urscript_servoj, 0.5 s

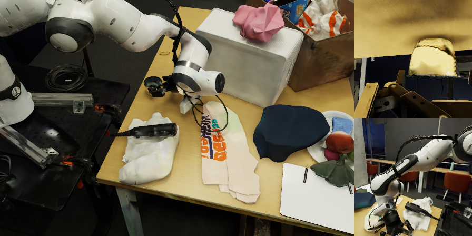R joints 9 65 14 -73 24 88 -149, 444 322 52, -81 34 -49, -37 -93 -3, 88. Camera 798 -571 866, -19 66 -73, 96 28 0
servoj([0.1546, 1.1393, 0.2473, -1.2692, 0.4158, 1.5422, -2.5980])
rq_move(0)

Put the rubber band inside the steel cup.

servoj([0.1739, 0.7905, 0.2626, -1.6620, 0.4488, 1.7483, -2.5292])
rq_move(72)
